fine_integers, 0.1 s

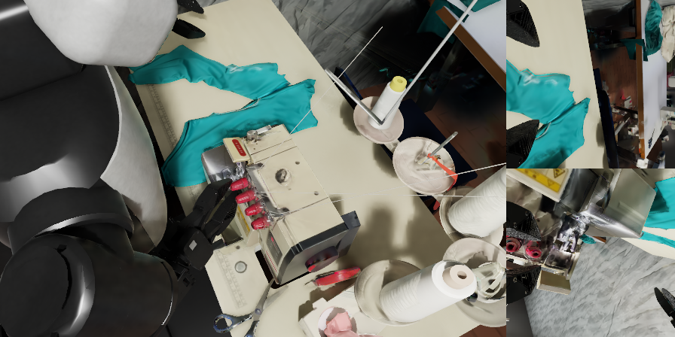R 213 -39 182, 87 50 -4, -15 33 93, 33. L 380 434 177, 75 -33 -57, -38 -93 4, 92. Camera 89 -356 834, 24 45 -86, 88 -48 0
21254,-3922,18221,5939,16830,12965,3281,37989,43449,17718,25621,-4730,13338,9240

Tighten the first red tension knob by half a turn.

21395,-3845,18436,5905,16804,12955,3173,37989,43449,17718,25621,-4730,13338,9240
